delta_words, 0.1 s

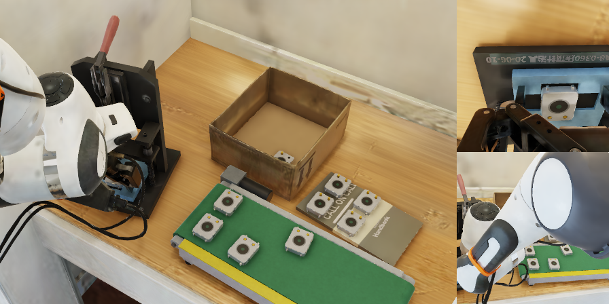R -228 859 700, 7 96 28, -95 -2 30, 81. Camera 899, 0 74 67, 100 0 0

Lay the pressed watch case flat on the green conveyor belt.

R right 5 up 12 away 6 tipaway 1 tipright 1 open 1
